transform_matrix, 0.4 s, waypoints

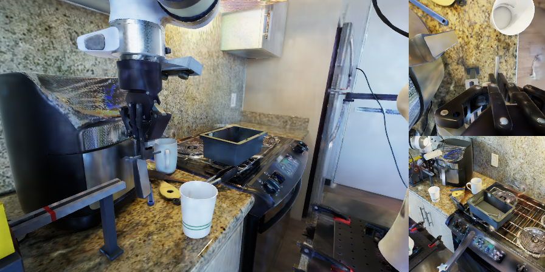R 499 295 188, -2 1 -100, -99 11 2, 6. Camera 205 535 319, 53 -81 -25, -83 -55 3
matrix: -0.112 -0.993 -0.020 0.499 -0.994 0.112 0.012 0.295 -0.009 0.021 -1.000 0.188; gripper: 0.006

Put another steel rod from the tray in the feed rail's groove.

matrix: 0.003 -1.000 -0.003 0.541 -1.000 -0.003 0.000 0.382 0.000 0.003 -1.000 0.159; gripper: 0.000
